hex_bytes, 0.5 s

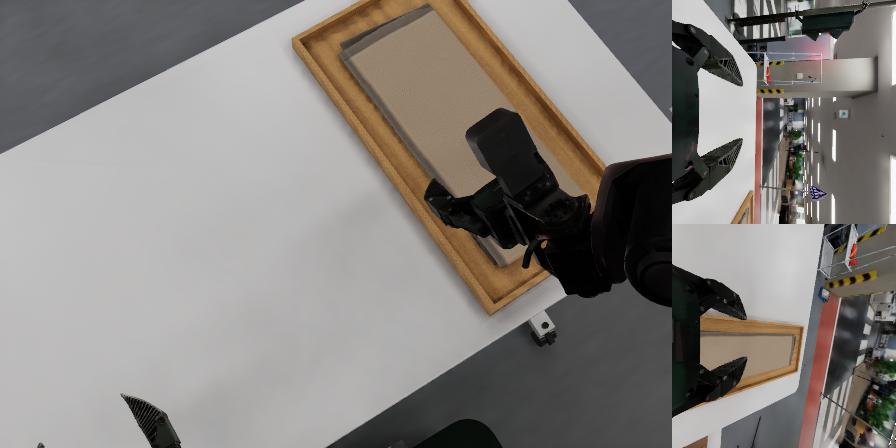R 151 840 380, -28 70 66, 82 -18 54, 72. L -279 827 90, -53 4 85, 85 -1 53, 94. Camera 995, 0 94 34, 100 0 0

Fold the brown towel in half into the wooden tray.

done
